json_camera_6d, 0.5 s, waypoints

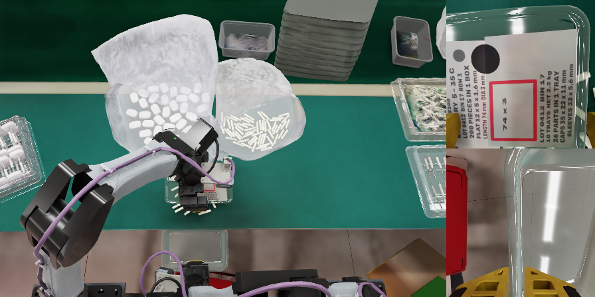R -72 320 884, -5 -10 99, 1 -99 -10, 7. L -55 100 881, 24 43 87, 1 89 -45, 92. Camera 869, 3 -40 -91
{"right": {"position": [-0.072, 0.320, 0.884], "rotation": [-0.999, -0.003, -0.051, 0.008, -0.995, -0.100], "gripper": 0.007}, "left": {"position": [-0.055, 0.100, 0.881], "rotation": [0.970, -0.115, -0.215, 0.008, 0.895, -0.447], "gripper": 0.092}}

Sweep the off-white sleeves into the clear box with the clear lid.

{"right": {"position": [-0.072, 0.320, 0.883], "rotation": [-0.999, -0.003, -0.051, 0.008, -0.995, -0.100], "gripper": 0.000}, "left": {"position": [-0.060, 0.114, 0.876], "rotation": [0.972, -0.124, -0.200, 0.009, 0.869, -0.494], "gripper": 0.093}}
